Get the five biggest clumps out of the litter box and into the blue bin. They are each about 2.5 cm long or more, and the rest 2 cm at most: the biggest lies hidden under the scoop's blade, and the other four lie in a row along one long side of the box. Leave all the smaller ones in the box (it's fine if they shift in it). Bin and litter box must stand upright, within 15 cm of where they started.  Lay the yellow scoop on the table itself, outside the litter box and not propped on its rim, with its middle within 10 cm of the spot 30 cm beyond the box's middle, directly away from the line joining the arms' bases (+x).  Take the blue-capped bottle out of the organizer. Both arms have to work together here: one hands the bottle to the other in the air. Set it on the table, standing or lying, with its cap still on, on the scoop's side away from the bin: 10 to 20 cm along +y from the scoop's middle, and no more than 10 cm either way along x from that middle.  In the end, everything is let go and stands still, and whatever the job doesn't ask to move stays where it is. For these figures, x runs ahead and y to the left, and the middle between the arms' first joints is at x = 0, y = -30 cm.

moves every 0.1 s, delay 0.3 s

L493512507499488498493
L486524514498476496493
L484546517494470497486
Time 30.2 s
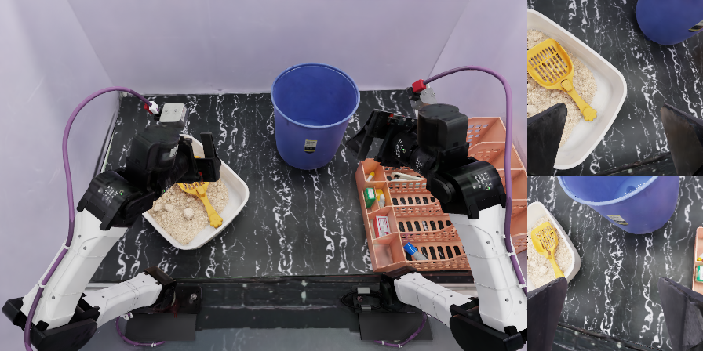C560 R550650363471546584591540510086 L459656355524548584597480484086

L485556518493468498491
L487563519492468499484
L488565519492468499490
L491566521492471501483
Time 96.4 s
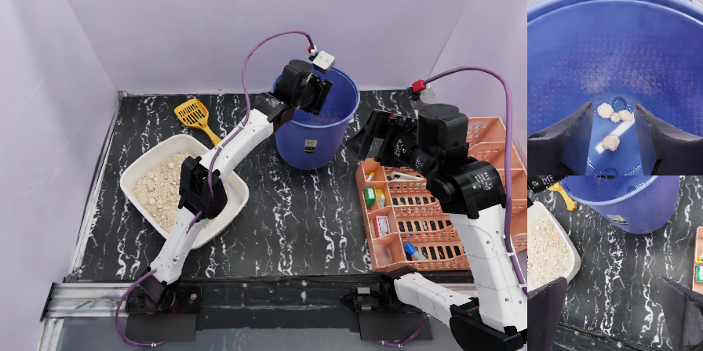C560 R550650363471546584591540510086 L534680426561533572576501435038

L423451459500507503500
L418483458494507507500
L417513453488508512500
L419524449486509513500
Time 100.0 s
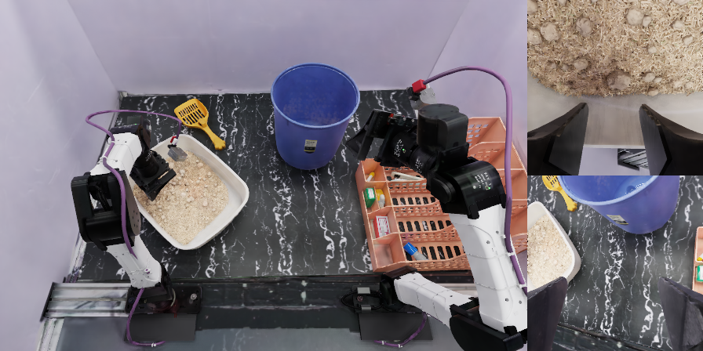C560 R550650363471546584591540510086 L409723371506600507570501428046

hold
L501499502
L500499502
L500499502
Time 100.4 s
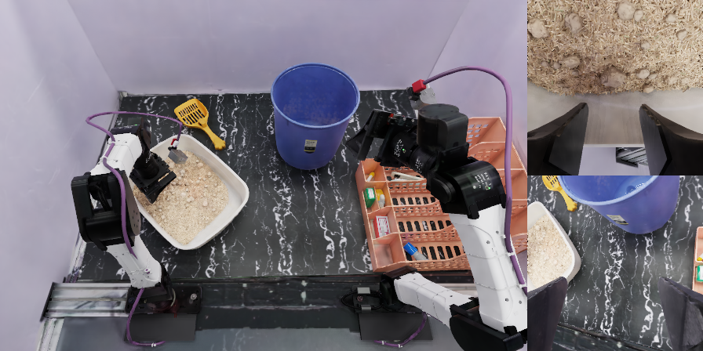C560 R550650363471546584591540510086 L410723370506600505569499428046

L501499502
L500499502
L500499502
L501499502
L500499502
L500499502
L500499502
L500499502
L500499502
L500507509504500500500
L499516516507500501500
L499523512505500500500
L501530504501500500500
L502529496497500499500
L503526492495500499500
L503518493496500499500
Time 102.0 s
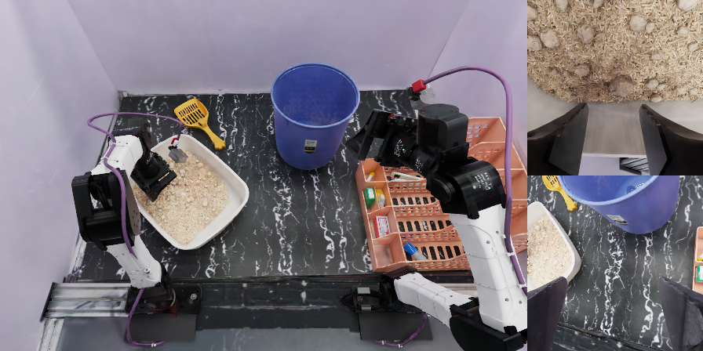C560 R550650363471546584591540510086 L409726372506599509569503428046

L502512496
L502508497498500499483
L502507497498500499483
L502507496498500499487
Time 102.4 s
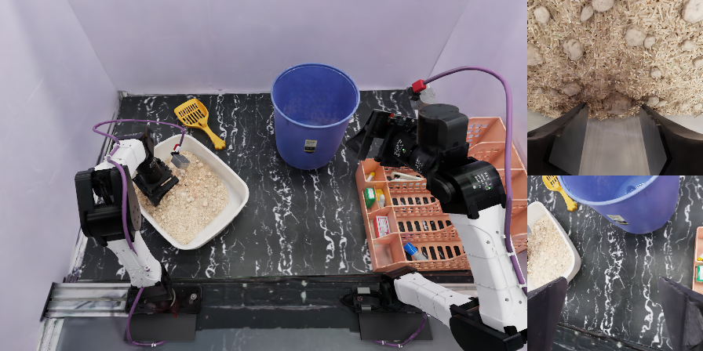C560 R550650363471546584591540510086 L410731371506600506569500428046

L502507497
L502507497
L502505497
L501503499
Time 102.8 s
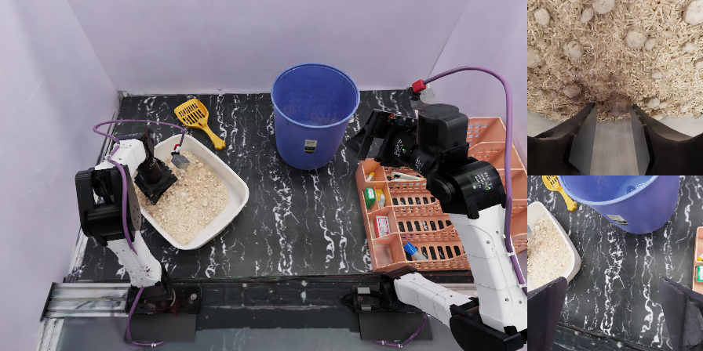C560 R550650363471546584591540510086 L410732371506600506569500428030

L501500499500500500469
L500499500500500500469
L500499500500500500479
L500499500500500500479
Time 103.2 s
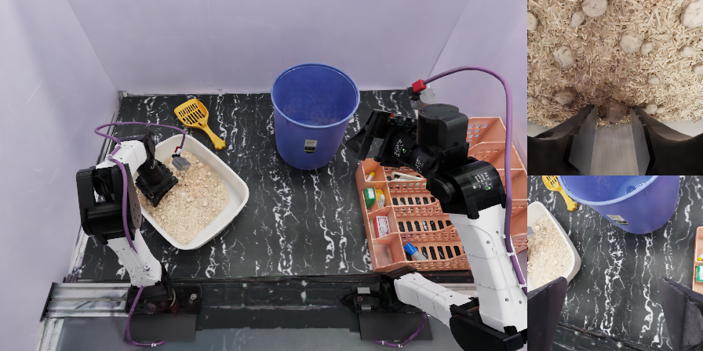C560 R550650363471546584591540510086 L410733370507600504569498428025

L500499500500500501479
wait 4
L509482487494500495490
L518464474489500490490
L526439484497499483490
L530417501510498479490
L532403513521496476490
L532399516526495474490
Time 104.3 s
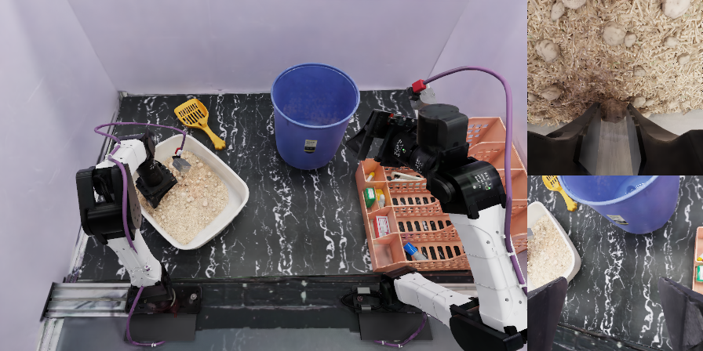C560 R550650363471546584591540510086 L412729366512599497569489428021

L531401518528493473490
L531403523529492472490
L533401533533491471490
L534395542538490471490
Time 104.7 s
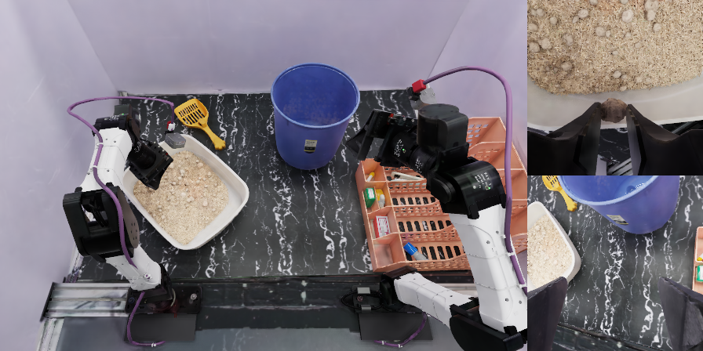C560 R550650363471546584591540510086 L419701372531592523570494429021

L533406536534488475490
L531415529531486479490
L540425529526488484490
L550429533524490487490
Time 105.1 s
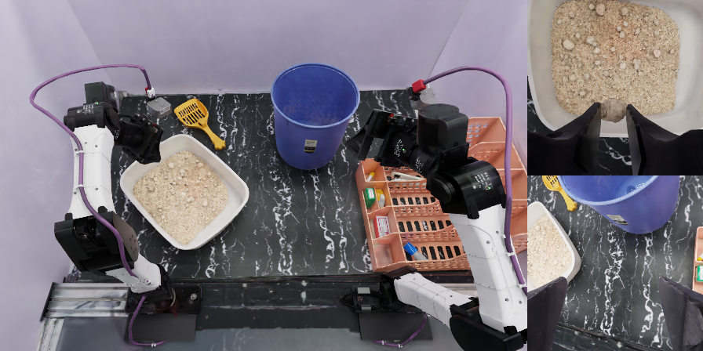C560 R550650363471546584591540510086 L426676380546572551576497435021

L566434540523495489490
L569437546522495491490
L572445548521495492490
L573455549519495492490
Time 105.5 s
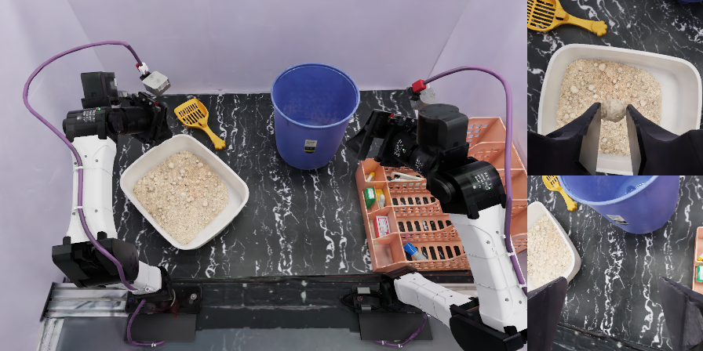C560 R550650363471546584591540510086 L438663384550557565580498440021

L574468547516494491490
L574473545515494491490
L574473544515494491490
L574471543515495491490
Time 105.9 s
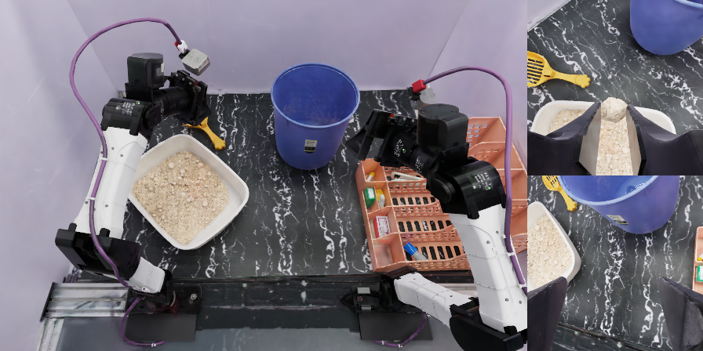C560 R550650363471546584591540510086 L463654394555547569578500437021

L575468543515495491490
L576467543516495490490
L577470542516496489490
L577475540515497489490
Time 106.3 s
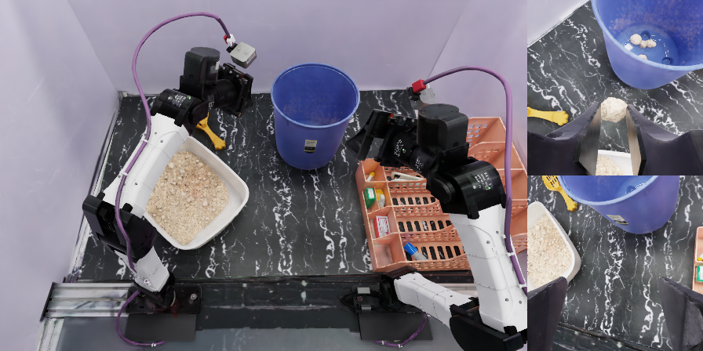C560 R550650363471546584591540510086 L488657403558542570577500436021

L573491538512498491490
L569506536509499492490
L553522532506498495490
L540529529504498496490
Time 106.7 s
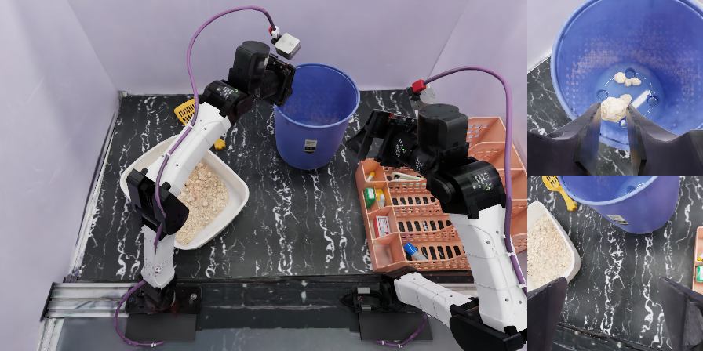C560 R550650363471546584591540510086 L516658415561534571575501434021

L525529523503497498490
L517522519503497498490
L512510515504497497490
L511504512505498496490
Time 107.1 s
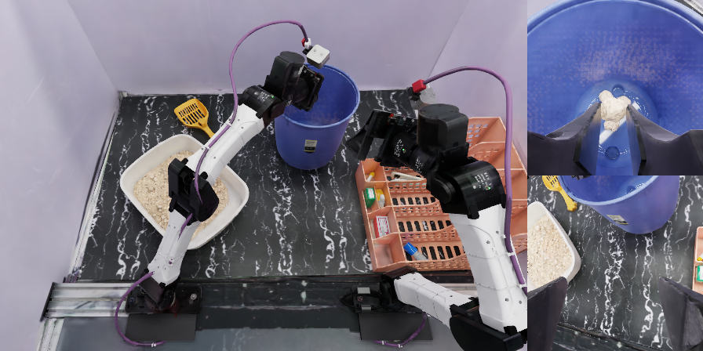C560 R550650363471546584591540510086 L529674421562538569574501433021

L510496509505498496490
L509492508506498496490
L507493506504498497514
L505493504503498497514
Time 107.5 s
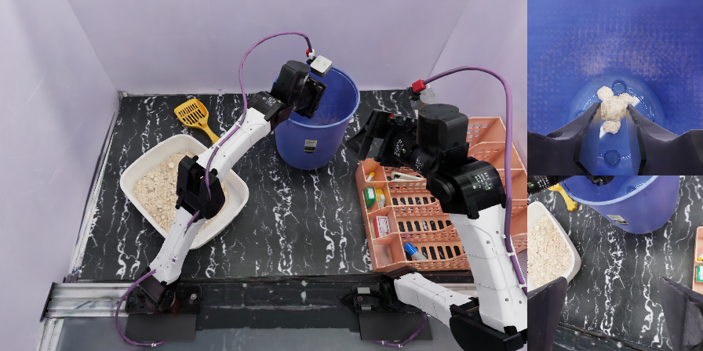C560 R550650363471546584591540510086 L531684424560542568575501434021

L506487505505498496513
L507481507506498495500
L507481507506498496500
L507481507506498496500
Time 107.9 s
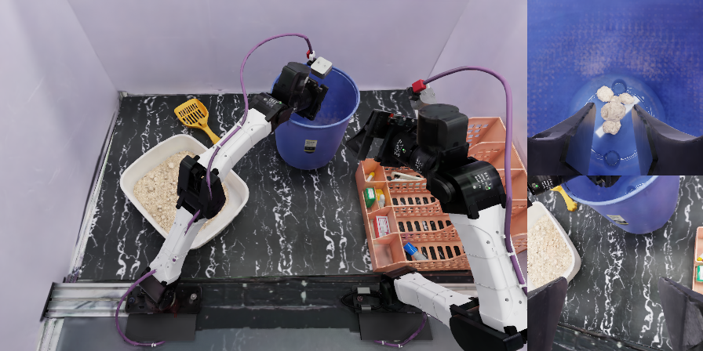C560 R550650363471546584591540510086 L531685424560543568575500434033

L507481506506498496500
L505482504505498496500
L505482504505498496500
L505483504505499496500
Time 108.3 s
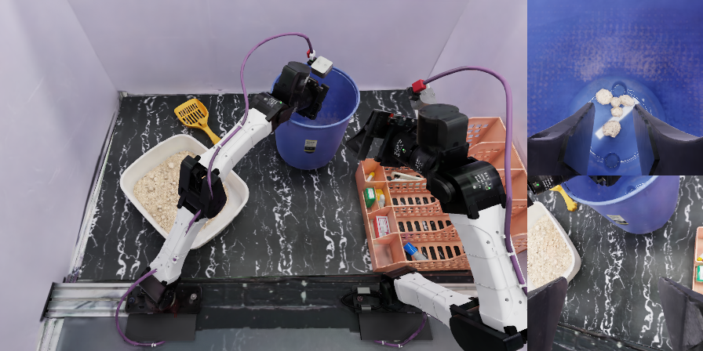C560 R550650363471546584591540510086 L532685425560542568575500434034

L504485504505499496500
L503491504503499497500
L501495503
L500498501
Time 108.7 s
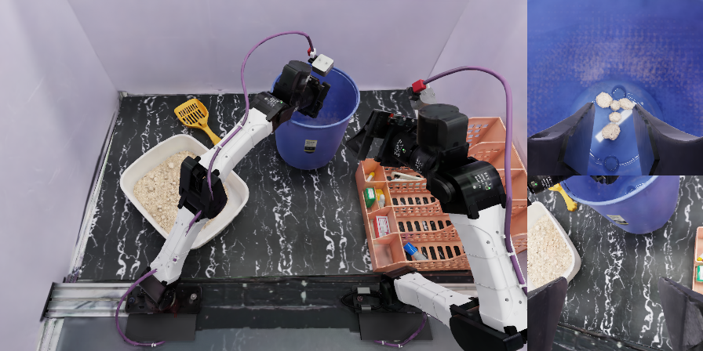C560 R550650363471546584591540510086 L533682425560539570576501435034

hold
hold
hold
hold
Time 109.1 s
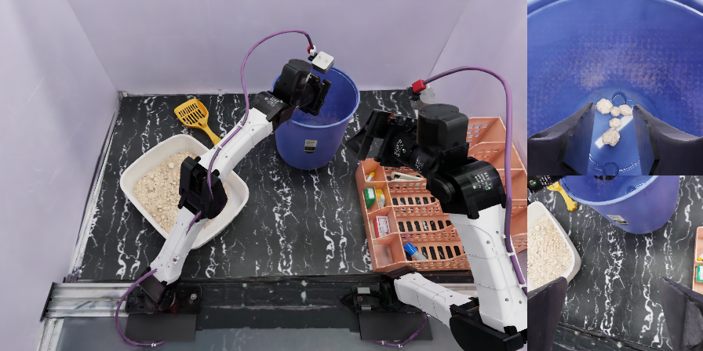C560 R550650363471546584591540510086 L533680426560536571576501435034

hold
R517518491495499487495 L499473499507500495500
R535537481490498474495 L499444499514499490500
R546550473487496468491 L499422475512504481510
R552557468485495467494 L499400450509509473510
R553561464483493470491 L489394433504514465509
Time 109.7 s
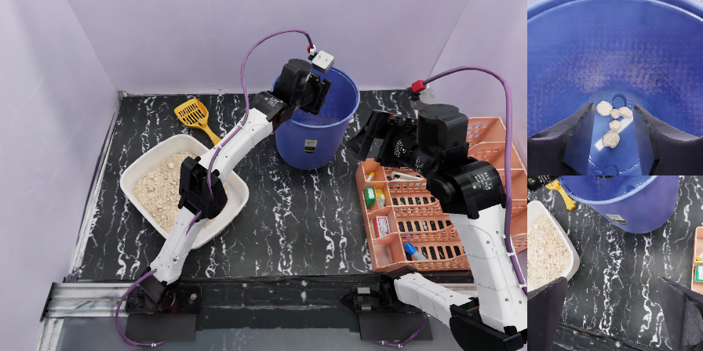C560 R551651363471548583592537511084 L534680426560535572576501435034

R552561461481490473494 L483393429502517458500
R549561459481487477491 L473421427496519458500
R545560457480484481494 L468450428491520460500
R542559456482484486491 L460473430487520463500
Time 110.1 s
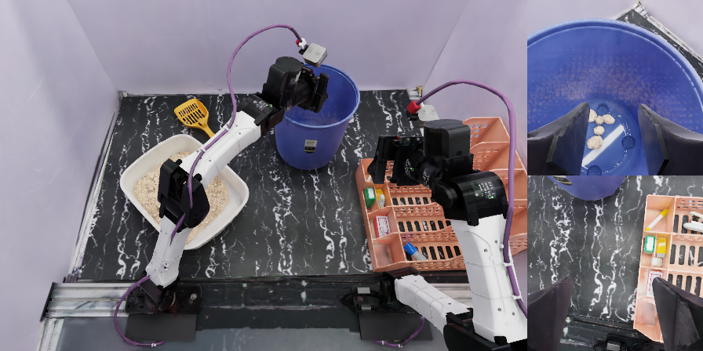C560 R566666355486563576599511509074 L531662415569519570573488432044

R540557456483485489494 L458479429486520463500
R538555457485488494491 L459480430488519464500
R534553459487490497494 L459479433490518464500
R535549465490500501500 L463486444491516469500
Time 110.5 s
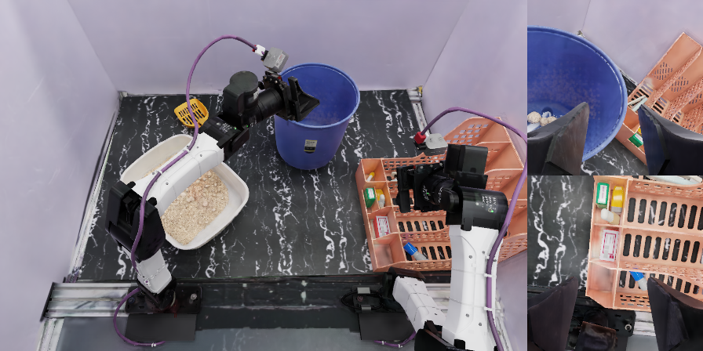C560 R585683343497577564599495510064 L520650394581498559553458426045

R535545470493508503500 L467497454491514473500
R518544478496506505500 L473508463492511480500
R504546486497502507500 L477516467492509485500
R490541493498497508500 L484518477493506491500
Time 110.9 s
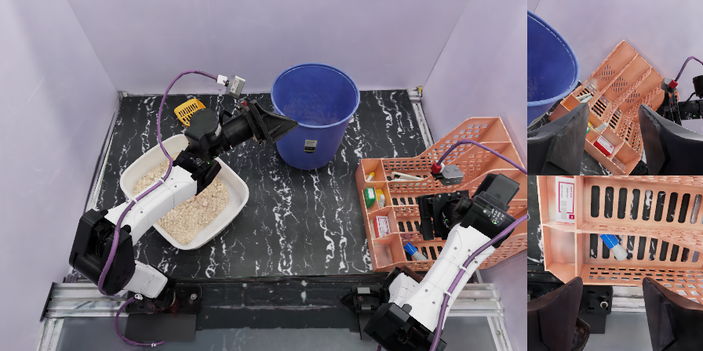C560 R600698330505585553600491504057 L509649377584478550526436428045

R486533495499496508500 L489519487494504495500
R489518499500497505500 L493512494497502498500
R492510500501498504500 L494511498
R493504502502498503500 L495510499
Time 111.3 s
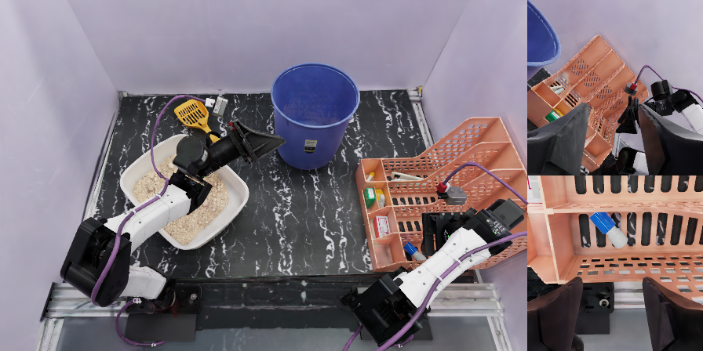C560 R603713324503588547600498499057 L503655369584471546511426434045

R493504501501499503500 L495511500
R492504501501498504500 L495513500497500502500
R491504500501498504500 L496513500497500503500
R492504500500499504500 L496511500498500502500
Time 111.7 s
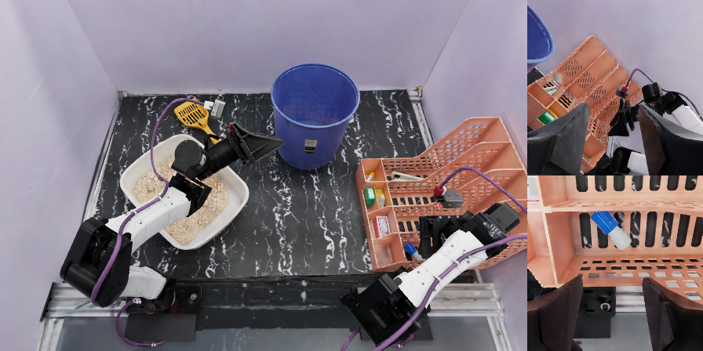C560 R603714324503588547600497499057 L503655368583469546508426434045

R493503500500499503500 L498506499
R495502499 L499504499
R496501499
R497500499
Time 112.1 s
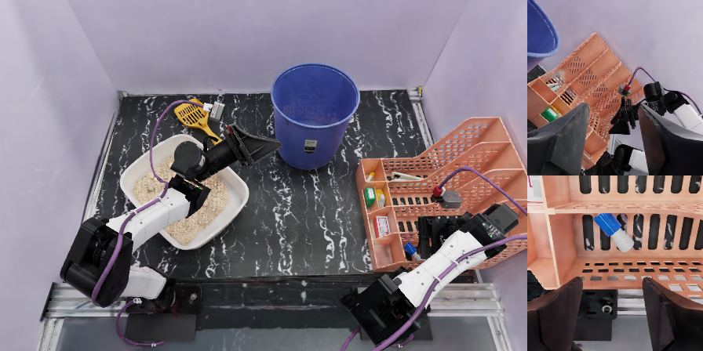C560 R602715324501588548600499500057 L502657369584471546510424435045

R497500498
R498500498
hold
hold
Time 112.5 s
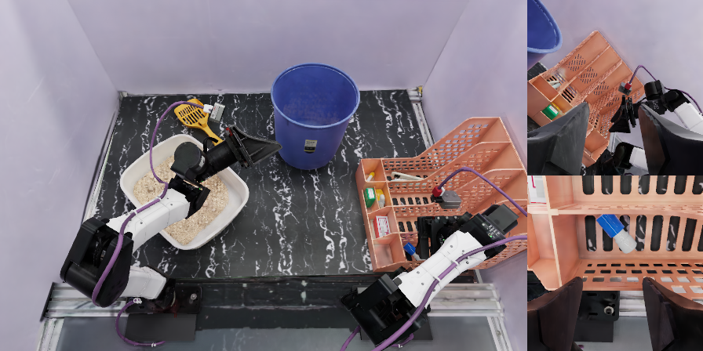C560 R601715324500588548600500500057 L502658368584471546510424436045

hold
hold
hold
R506504510503502499500
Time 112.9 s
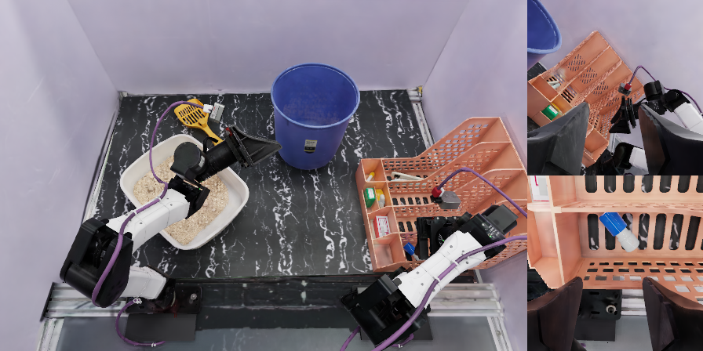C560 R601715324500588548600501500057 L502658368584471546510424435045

R511508519505504498500
R511514524506503497500
R512516527506502497500
R511518525506502497500
R512519522505502496500
R510524516504502497500
R509527511503502497500
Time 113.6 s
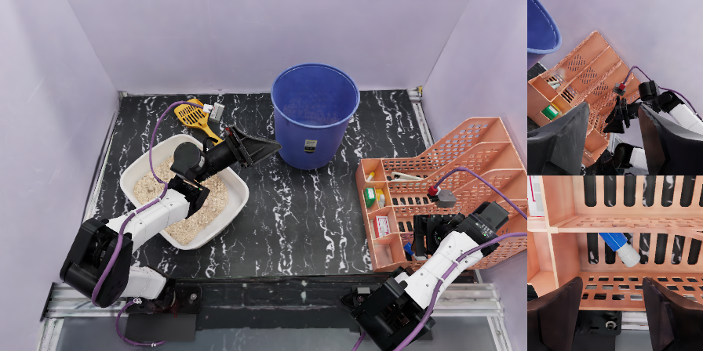C560 R601720328499587550600501500057 L502658368584471546510424435045

R509525507502502497495
R509522507502502497495
R510516507503501496500
R510515507503501496500
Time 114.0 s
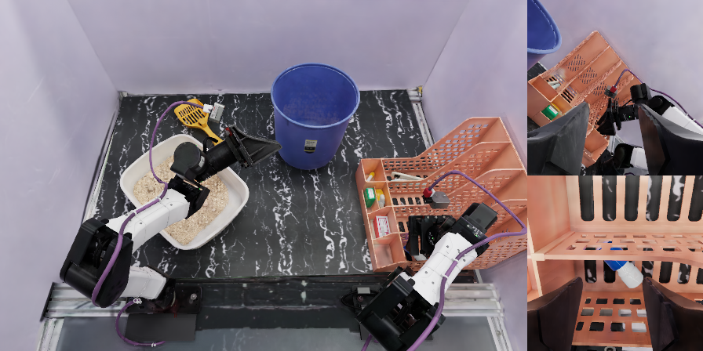C560 R600728331498586551600503500057 L502658368584471546510424435045

R508514506502501496500
R507514505502501497500
R507511505501501497500
R507508505501501497500
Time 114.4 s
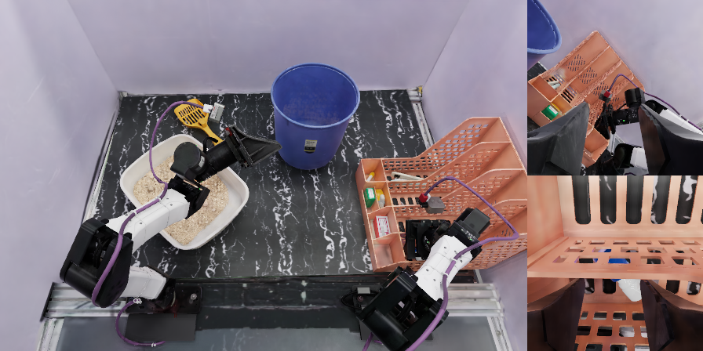C560 R600734331498586551600503499053 L502658368584471546510424435045

R506506504501501497500
R505506503
R505504503
R506502503
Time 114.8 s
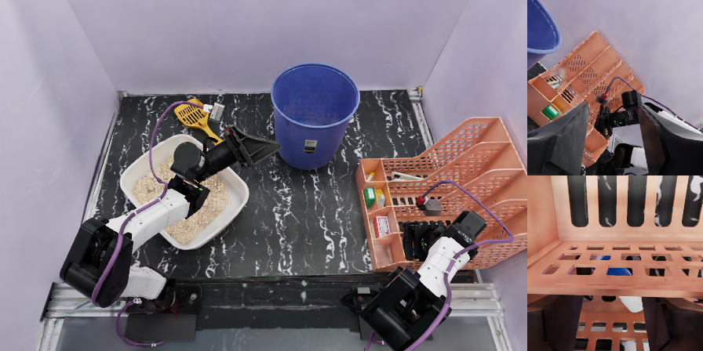C560 R600738331498586551600503499053 L502658368584471546510424435045

R505502502
R504502501
R504502501
R504502501
